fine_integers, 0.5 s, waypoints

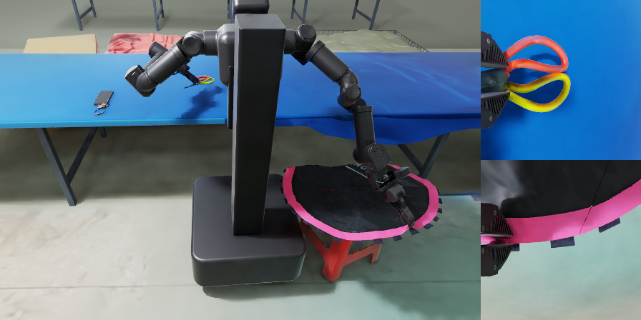R -538 -643 -102, -57 -46 -68, -71 -14 69, 10. L 436 258 94, 43 -50 -75, -76 -65 -1, 31. Camera -1329 154 894, 78 -8 -62, -8 -100 3
-53816,-64341,-10204,19023,-13522,-2718,963,43577,25756,9383,24463,-11334,9238,3054

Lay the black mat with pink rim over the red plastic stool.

-53175,-64534,-10641,19006,-13513,-2636,0,43577,25756,9383,24452,-11351,9248,0
